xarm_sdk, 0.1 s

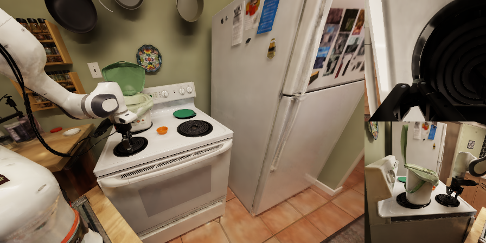R 329 172 16, 1 0 -100, 57 82 0, 57. Camera 98 -396 394, 70 57 -42, 60 -80 -9
arm.set_servo_cartesian([329.4, 172.4, 16.0, 179.9, 0.5, 145.2])
arm.set_gripper_position(548)

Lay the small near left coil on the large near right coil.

arm.set_servo_cartesian([326.9, 173.4, 19.7, 181.6, 0.8, 145.8])
arm.set_gripper_position(164)
